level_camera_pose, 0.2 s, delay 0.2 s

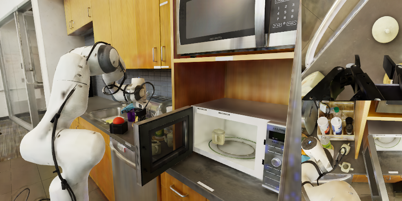R -70 423 1152, 3 100 2, 21 -2 98, 43. Camera 504, -1 19 98, 100 4 0
R482606538503600502521498598043

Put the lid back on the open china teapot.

R478607546494600502529500596043
